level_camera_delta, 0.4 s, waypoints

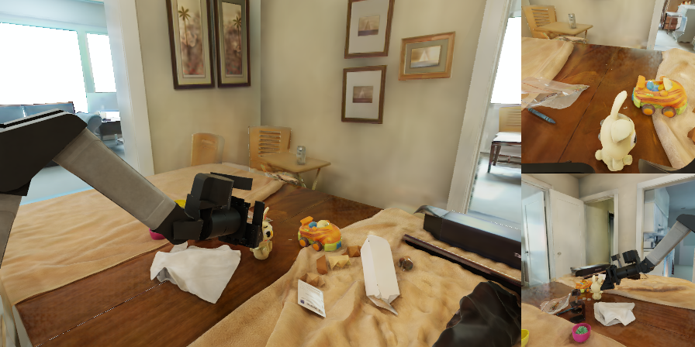R -34 355 657, 44 32 84, 89 0 -46, 74. Camera 437, 0 29 96, 100 0 0

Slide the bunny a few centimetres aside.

R511504493503502498500
